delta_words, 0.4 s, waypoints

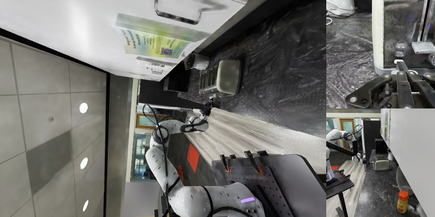R -600 585 591, 56 32 76, 80 1 -60, 0. Camera 631, -81 15 57, 18 98 0

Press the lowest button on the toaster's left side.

R right 1 down 3 away 1 tipnear 2
